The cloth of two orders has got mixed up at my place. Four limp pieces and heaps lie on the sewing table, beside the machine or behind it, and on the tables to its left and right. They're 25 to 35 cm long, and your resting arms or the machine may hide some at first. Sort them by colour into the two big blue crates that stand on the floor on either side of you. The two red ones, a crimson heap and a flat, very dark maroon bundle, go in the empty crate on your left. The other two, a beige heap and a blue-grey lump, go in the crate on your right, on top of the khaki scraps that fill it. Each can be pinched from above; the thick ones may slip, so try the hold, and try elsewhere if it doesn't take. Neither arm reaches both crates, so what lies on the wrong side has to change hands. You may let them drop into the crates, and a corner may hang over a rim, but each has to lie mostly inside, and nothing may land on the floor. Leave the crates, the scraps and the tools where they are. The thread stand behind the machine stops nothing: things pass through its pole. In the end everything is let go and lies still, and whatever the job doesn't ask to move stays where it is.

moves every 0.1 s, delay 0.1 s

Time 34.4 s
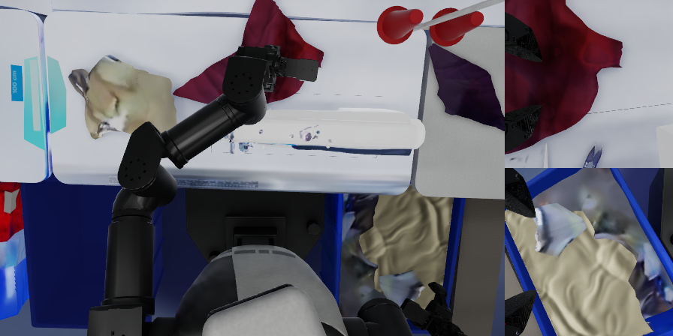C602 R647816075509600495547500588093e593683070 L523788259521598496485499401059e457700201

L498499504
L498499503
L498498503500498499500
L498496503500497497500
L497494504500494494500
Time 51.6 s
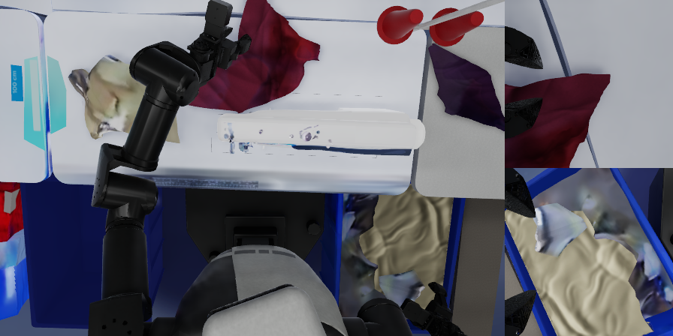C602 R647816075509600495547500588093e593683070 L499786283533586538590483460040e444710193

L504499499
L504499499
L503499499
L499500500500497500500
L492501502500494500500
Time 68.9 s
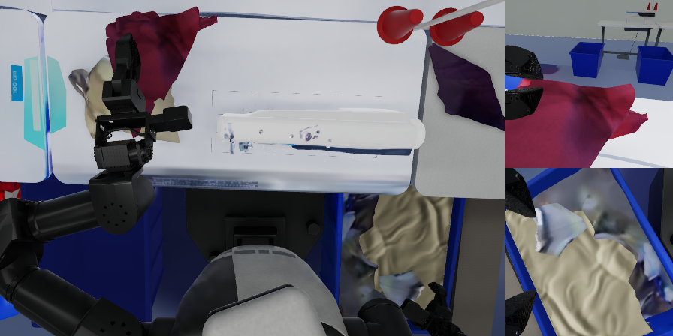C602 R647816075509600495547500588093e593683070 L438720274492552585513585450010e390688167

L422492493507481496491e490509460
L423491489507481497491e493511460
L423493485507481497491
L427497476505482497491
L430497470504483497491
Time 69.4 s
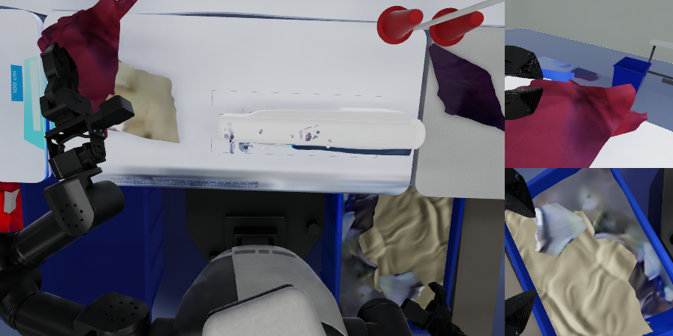C602 R647816075509600495547500588093e593683070 L400720267469547583534587464010e386692148

L436497461502484498491
L441497455502484498491
L446499448501485499491
L449500444500485499491
L453501440499486499491
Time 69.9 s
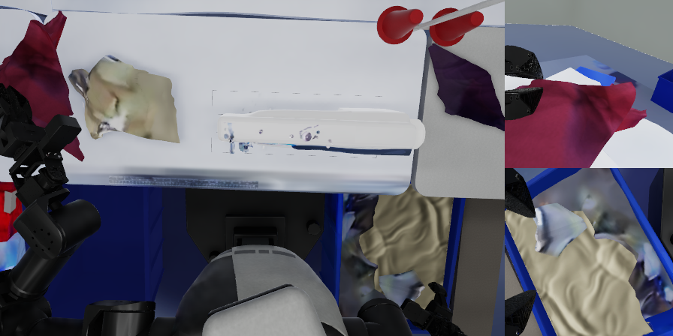C602 R647816075509600495547500588093e593683070 L371722244450550571549584475010e388695126

L455501439498487499491
L456501438498487500491e523506452
L456501437499487500491e527508454
L457503437499486500491
L457504436498486499491
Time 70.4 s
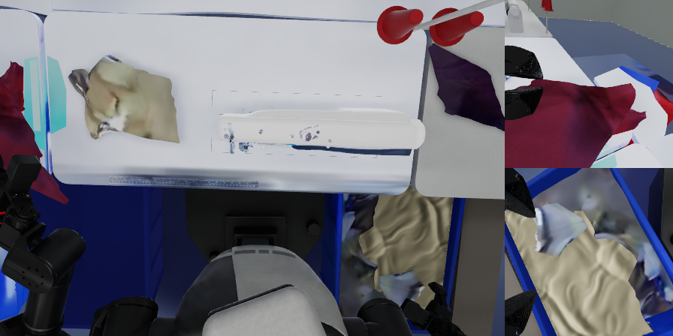C602 R647816075509600495547500588093e593683070 L349727212437556555558580484010e399698103

L458504436497487499491
L459506434497486499491
L464511434497487499491e531504474
L468515434497488498491e532505476
L475521433496489497491
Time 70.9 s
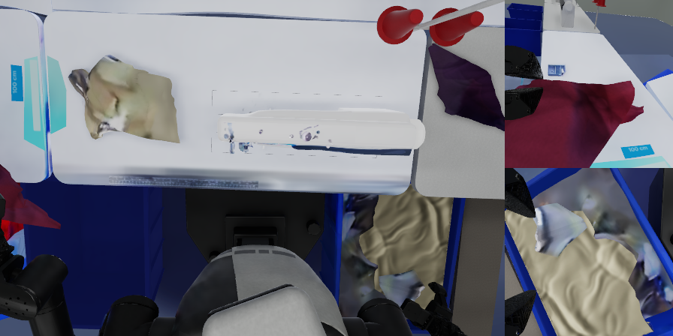C602 R647816075509600495547500588093e593683070 L330734180431562537565576495009e413698087

L481523434496491496491
L489530435496493495491
L494533435496493494491
L500538435496494493491
L503539437495496493491
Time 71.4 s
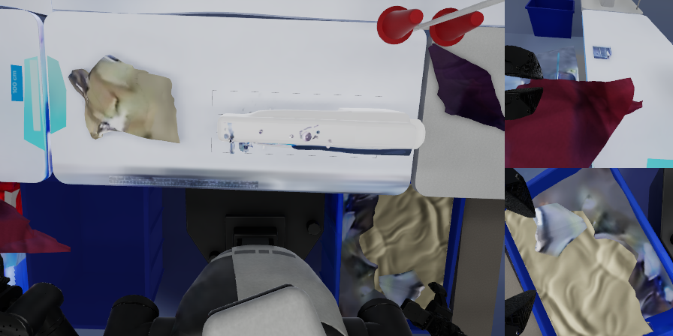C602 R647816075509600495547500588093e593683070 L326751148435572524574567499009e428697078

L507542437495496492491
L508543437495496492491
L509544438496496493491e510479486
L510544439496496493491e503477488
L512542440494497492491
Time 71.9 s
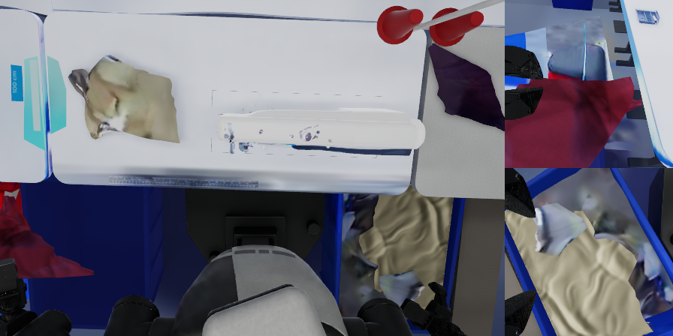C602 R647816075509600495547500588093e593683070 L331775119445582516583555501009e436693072

L511541443495497492491
L509536450496498493491
L509532456496498494491e488487497
L507525465497498495491e485485497
L505519470497500496491
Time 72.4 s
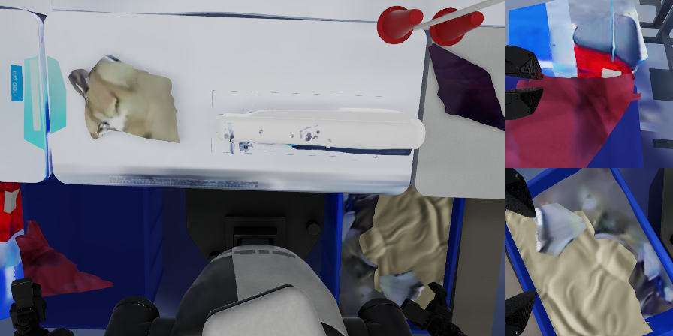C602 R647816075509600495547500588093e593683070 L335793096455589509589545503010e435689070

L503513478498500497491
L502508483
L501504491499500499491e488487498
L500502495e486484498
L500499495
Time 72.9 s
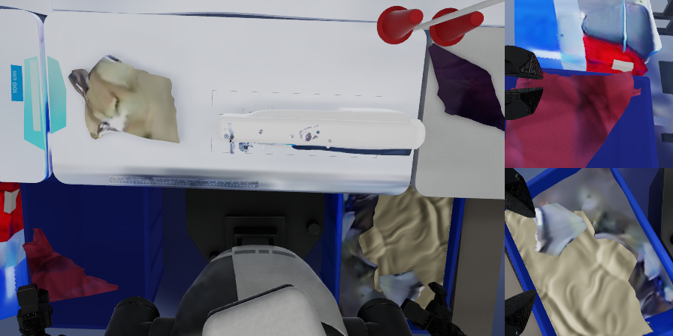C602 R647816075509600495547500588093e593683070 L336797091458590508591542503010e431686070

L501499494
L500499494
L500498495
L500498496
L500498497
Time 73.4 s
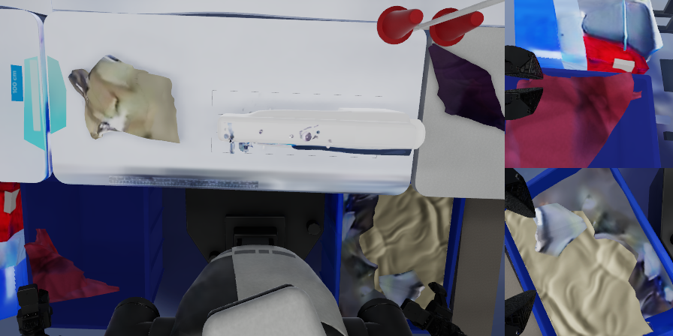C602 R647816075509600495547500588093e593683070 L336798090458591507591542503010e430685070

hold
hold
hold
hold
hold
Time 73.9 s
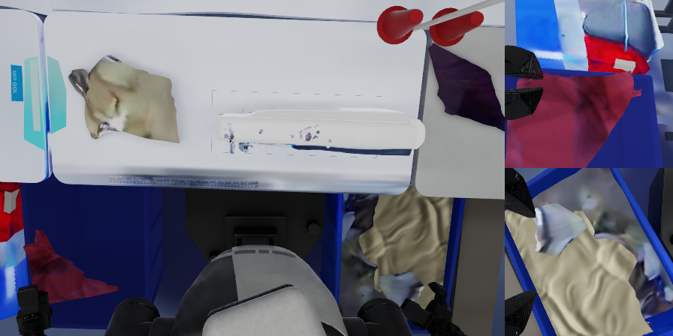C602 R647816075509600495547500588093e593683070 L336797089458591507591542502010e429684070

hold
hold
hold
hold
hold
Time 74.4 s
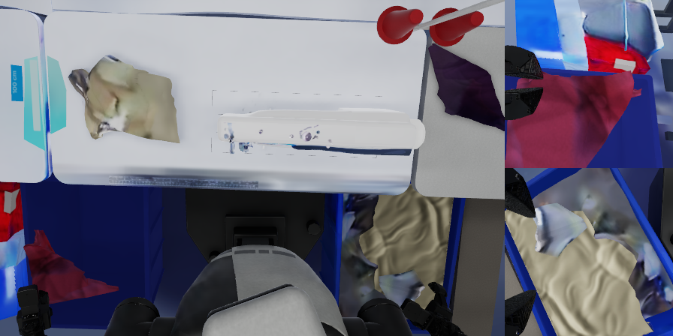C602 R647816075509600495547500588093e593683070 L336797089458591507591542502010e429684070

hold
hold
hold
hold
hold
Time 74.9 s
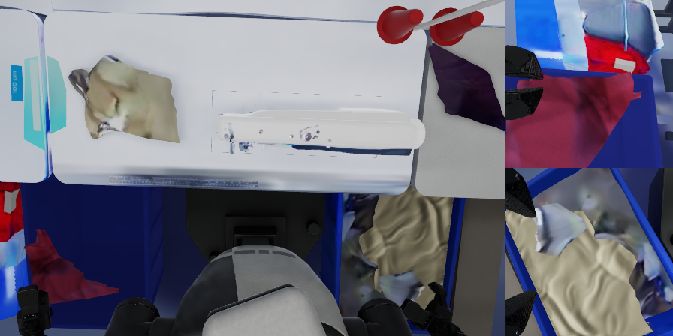C602 R647816075509600495547500588093e593683070 L336797089458591507591542502010e429684070

hold
hold
hold
hold
hold
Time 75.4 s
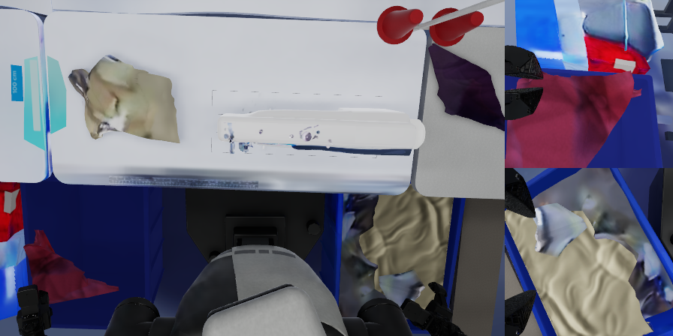C602 R647816075509600495547500588093e593683070 L336797089458591507591542502010e429684070

hold
hold
hold
hold
hold
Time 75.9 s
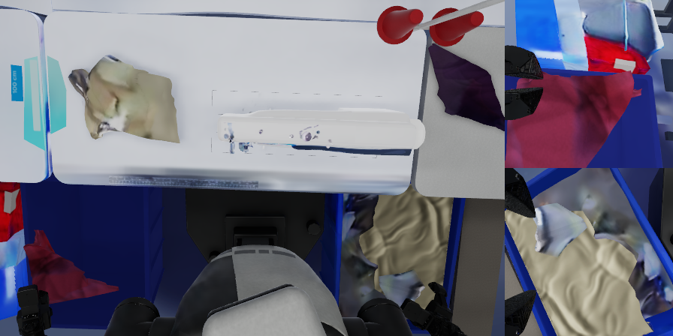C602 R647816075509600495547500588093e593683070 L336797089458591507591542502010e429684070

hold
hold
hold
hold
hold
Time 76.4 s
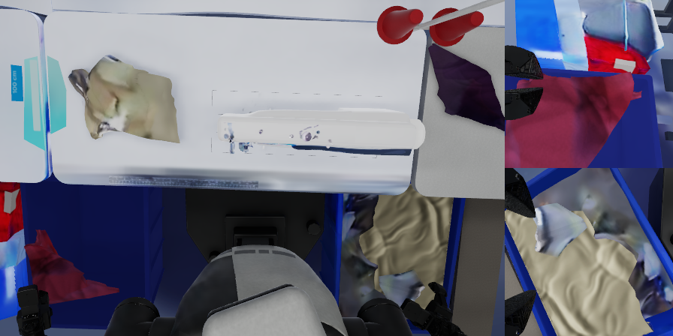C602 R647816075509600495547500588093e593683070 L336797089458591507591542502010e429684070

hold
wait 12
L500500500499500500540
L500500500499500500540
L502503501500500499540
L504505500500499499534
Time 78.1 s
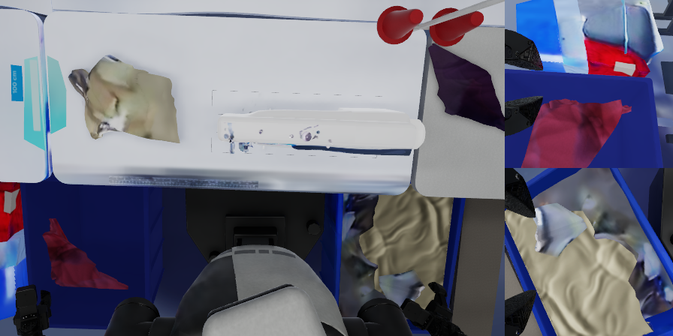C602 R647816075509600495547500588093e593683070 L335796089457590507590543502046e429684070

L504504500500499499522
L503503501500500499513
L502502501500500499505
hold
hold
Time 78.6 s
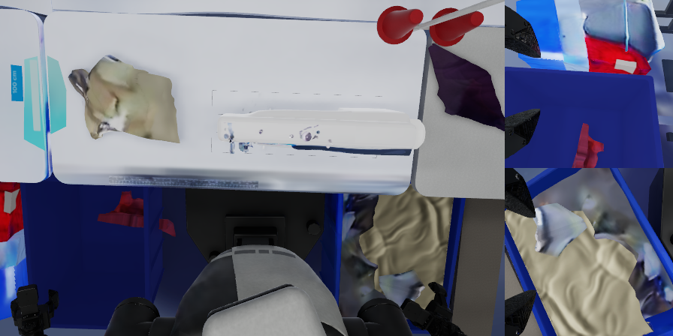C602 R647816075509600495547500588093e593683070 L336797089458590506591542502069e429684070

hold
hold
hold
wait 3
R501496504501501500500 L499498503501501501500
R501493508501502501500 L498497506
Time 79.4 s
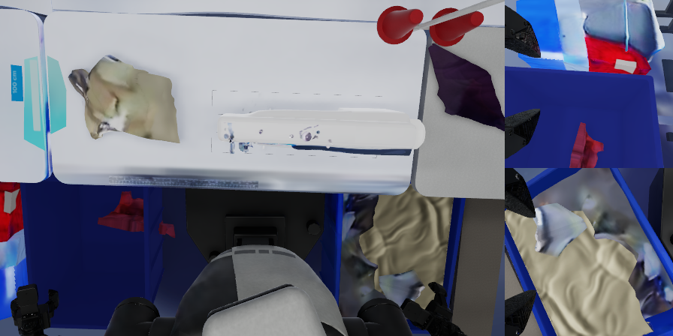C602 R647816076509600496548499588093e594682070 L336797090458590507591542502069e429683070

R503485518504503503495 L496492513503502502500
R505478527506505504495e510485499 L494488520504503502500e493488498
R511467538507507505489e513480499 L492483528505504503500e491485498
R510461545509507507491 L491480534505506504500
R512457551510508507487 L490477543507507505494
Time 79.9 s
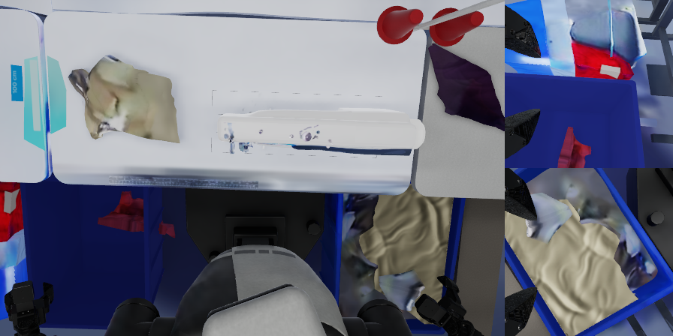C602 R649803092499600508558494582083e597677070 L334792102455588516589545501069e427680070

R513455552510509507491 L487473547508507506494
R513454556511509507487 L486471549509507506493e491491500
R514454555511510507491 L486470551509508506500e489491502
R511455555511509507487 L488472550508508506495
R509455556512509507491 L490473551509508506500
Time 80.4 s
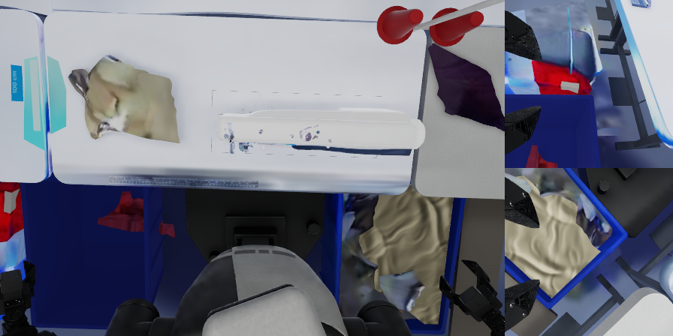C602 R655780120488595528573489567066e600672071 L328778126451580535584554497061e424679070

R504455557512509508489 L494474555510508506494
R500455557512508508493e506494502 L497475556510508506500
R494455558513505508500 L503478557507509504500
R491456556513504508500 L506480556504509504500e485498507
R488456556514504508500 L511481557503510504500e484498507
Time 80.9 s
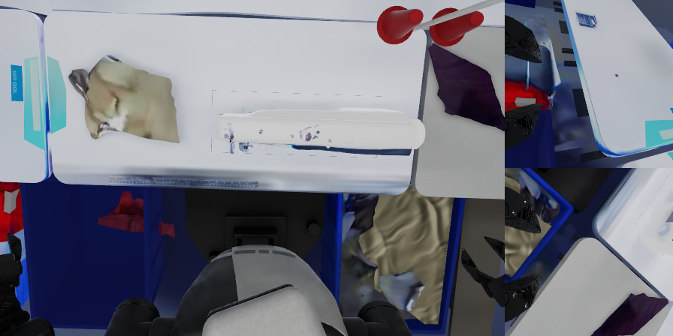C602 R655757150480584551584487553056e603670072 L328767154451570553579561493055e420681073

R484456557514504508500 L516485556503510503500
R482457557514504509500 L518488555503509502500
R483457557514504508500 L521488556503509502500
R481457558514504508500 L521488556503510503500
R478458558515504508500e501520506 L521488556503510503500
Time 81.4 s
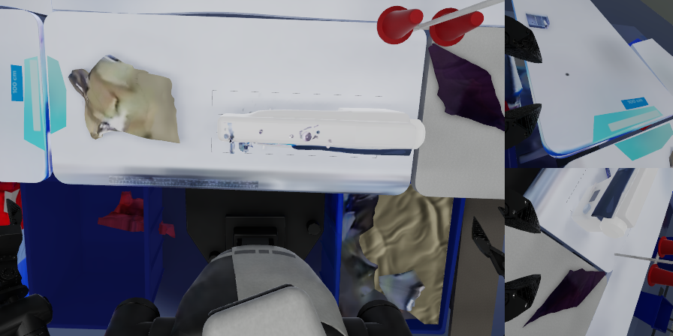C602 R647735179474564572590489542056e604674073 L338761182458565563575564483055e413683078

R471462557515503508500e499525506 L522488555503509503500e486514516
R466465556515503509500 L523488556503509503500e487516517
R458472553512500507500 L529490554503510502500
R451478551509498506500 L533491551503511503500
R445482548508496506500 L539494545502511501500
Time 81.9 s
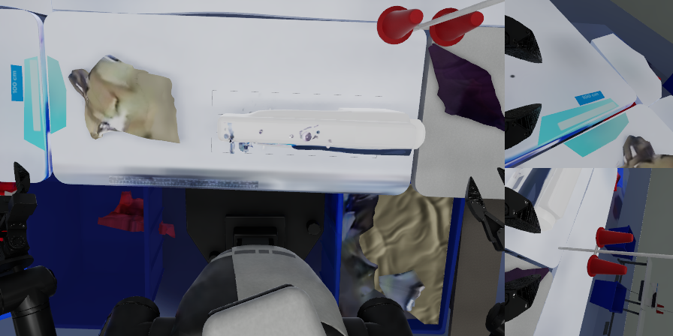C602 R629719207470543585593493536056e606684078 L351756208466560572568569474055e405687086

R442486545508496505500 L544496541500511498500
R441488544509497505500e504529519 L549498535498511497500
R439488544509496506500e505533524 L553500530497511496500
R439489545509496506500 L556502524496511495500e492506514
R439491544509496506500 L557503520496511495500e493508514
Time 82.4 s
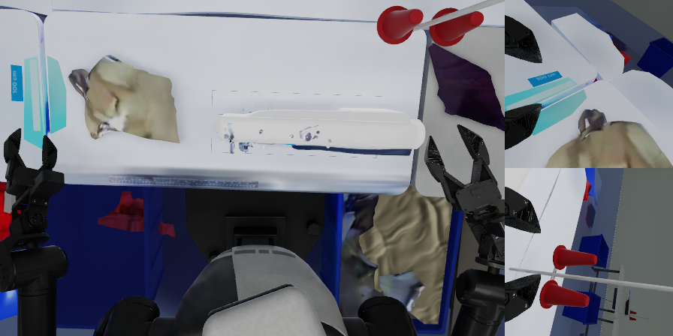C602 R602714231463527589592495539056e610696088 L375757223484565574566563459055e398689095

R437497541506496504500 L558503519497511496500
R435501539504496503500 L558503519497511496500
R433506536501495499500e512524549 L557503518497510496500
R433512533497494496500e514522557 L557503518497510496500
R435511530496494495500 L552503516497510496500
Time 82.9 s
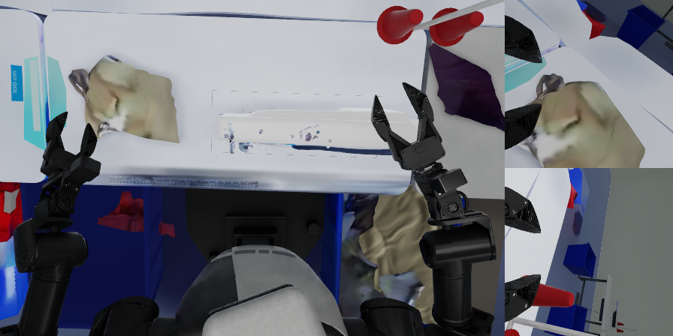C602 R571718251458524588590495544056e616707109 L404759232501571570562555444055e393692104

R438513528496494495500 L546502514498509496500
R448512523497495496500 L536502511498507497500e496509519
R458510519498496497500 L529501509498505498500e498509517
R472506513499497498500 L520500507500503499500
R482503508e490510517 L514499505500503499500
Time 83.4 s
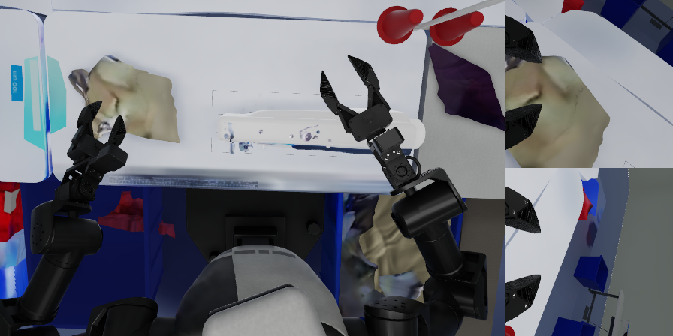C602 R548724261454532583586491551056e618714132 L420761236512573567558550435055e390694114

R493501504e492507507 L506500502
R497500501 L501499501
hold
hold
L501502501498500500500
L502503501496501500500
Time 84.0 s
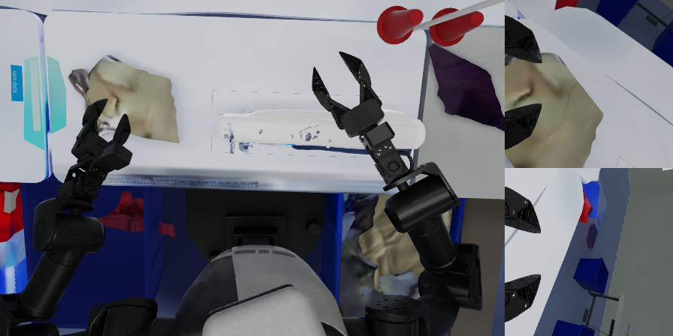C602 R547724262454532583586491551056e616716135 L422761237513574566557548434055e389694119

L504506503492504501500
L505510504489506502500
L507512507484509503500
L509516508480511503500
L506514510482510504500
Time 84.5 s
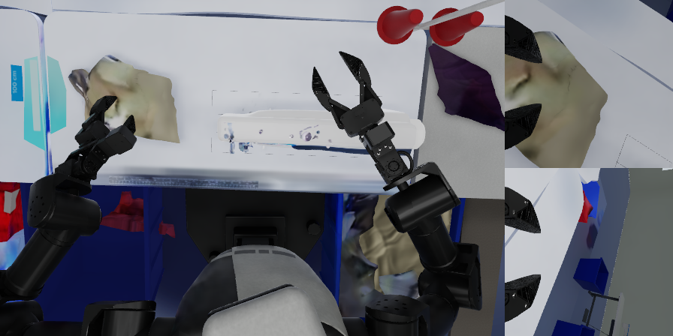C602 R547724263454532583586491551056e616716135 L426768237519589542547530417055e385690135

L504513508483509504500
L505511506487507502500
L505508507492504501500
L505513505496502501500
L506517505
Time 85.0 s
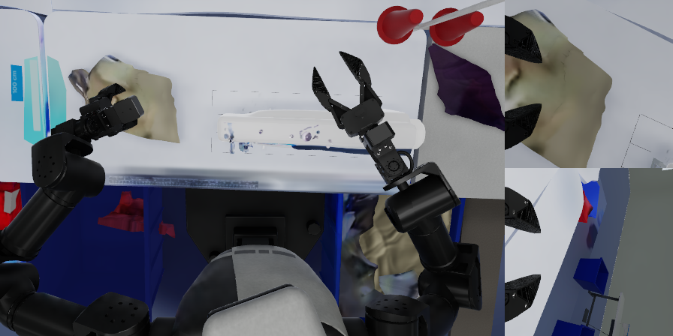C602 R547724263454532583586491551056e616716135 L428774240518596521537514408055e386691153

L506516502
L504513502
L502506502501500500460
L501502501500500500460
L501502500500500500460
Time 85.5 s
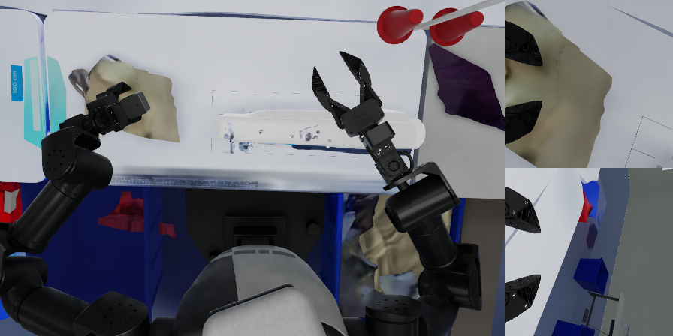C602 R547724263454532583586491551056e616716135 L429778241518596521536514408031e388694155

L501503499500500500470
L501503498500500500474
L502503497499500499475
L502502497499500499475
L501502497
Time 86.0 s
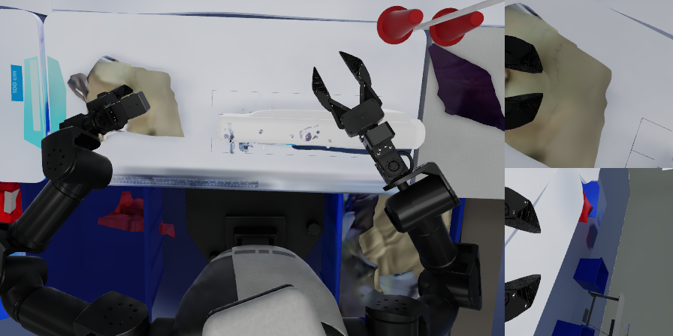C602 R547724263454532583586491551056e616716135 L429778241518596522537514408025e388694155

L502502497
L502502498
L501502498
L501502498
L501502498
L501502497
L501502497
L502502497
L502502497
L501502498
L501502497
L502502497
L503501503
L505501508
L509501523
L511500535500500500477
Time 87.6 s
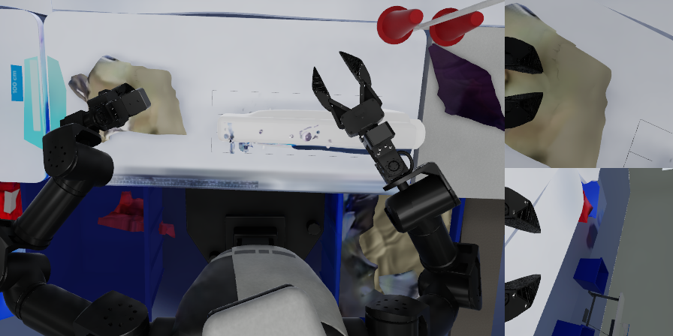C602 R547724263454532583586491551056e616716135 L431779245518596520537513408019e390696157

L514499545501500500481
L500500500500500500486
L500500500500500500487
L497502503499500501488
L500499510501500501489
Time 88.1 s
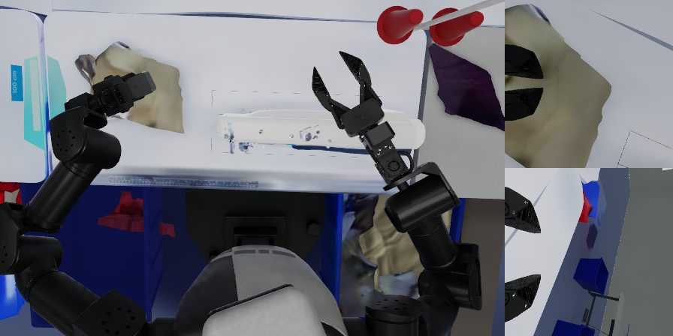C602 R547724263454532583586491551056e616716135 L434780252518596519537511408011e394699164

L499498504501500500490
L499498503
L499498503
L499498503
L499498503
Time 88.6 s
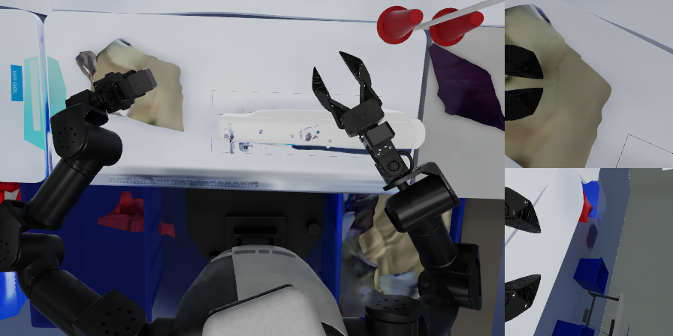C602 R547724263454532583586491551056e616716135 L434780252519596520537512408011e395700165

L499499502
L499499502
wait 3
L500499505
L502499510
L507497522
